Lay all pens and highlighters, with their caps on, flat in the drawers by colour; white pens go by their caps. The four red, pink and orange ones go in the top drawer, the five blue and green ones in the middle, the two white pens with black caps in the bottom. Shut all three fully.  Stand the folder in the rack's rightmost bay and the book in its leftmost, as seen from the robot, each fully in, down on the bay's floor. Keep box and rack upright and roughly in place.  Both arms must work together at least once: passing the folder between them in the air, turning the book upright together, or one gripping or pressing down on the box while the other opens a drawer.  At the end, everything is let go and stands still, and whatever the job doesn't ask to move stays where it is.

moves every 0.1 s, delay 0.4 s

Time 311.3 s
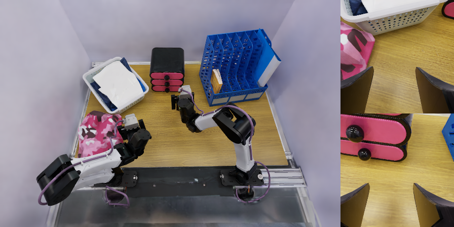C561 R509721402487522597599498514070 L446715357472524593595496530068

R503492497
R502495498
hold
R501503500
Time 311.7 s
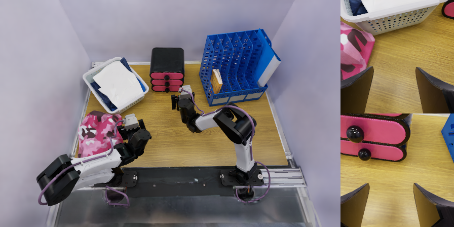C561 R510721401487522597599499514070 L446715357472524593595496530068

R501504500
R500503500
hold
hold
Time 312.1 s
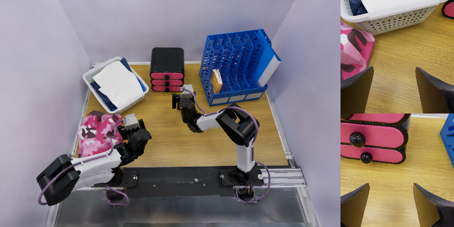C561 R510718401487521597599501513070 L446715357472524593595496530068

hold
hold
hold
hold
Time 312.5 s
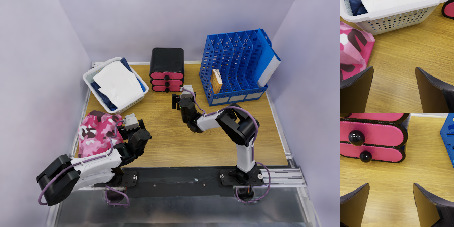C561 R510718401487522597599501513070 L446715357472524593595496530068

hold
hold
hold
hold
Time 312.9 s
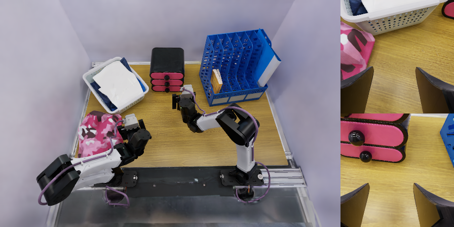C561 R510718401487522597599501513070 L446715357472524593595496530068

hold
hold
hold
hold
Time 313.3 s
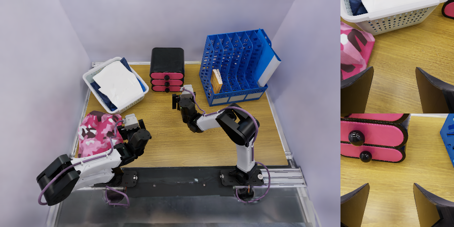C561 R510718401487522597599501513070 L446715357472524593595496530068

done
